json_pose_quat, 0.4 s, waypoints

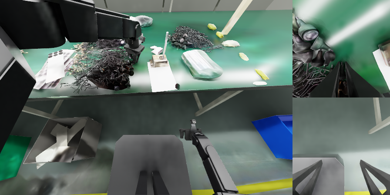R 317 -282 -317, 49 0 -87, 0 -100 0, 99. L 694 96 12, 1 1 -100, -49 -87 -1, 15. Base. Camera 217 26 351, 50 0 -86, 0 -100 0
{"right": {"position": [0.317, -0.282, -0.317], "rotation": [0.001, -0.967, 0.000, -0.254], "gripper": 0.099}, "left": {"position": [0.694, 0.096, 0.012], "rotation": [0.005, -0.968, 0.252, -0.006], "gripper": 0.015}, "base": [0.000, 0.000, 0.000]}

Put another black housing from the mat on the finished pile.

{"left": {"position": [0.694, 0.095, 0.012], "rotation": [0.002, -0.968, 0.252, -0.006], "gripper": 0.000}}
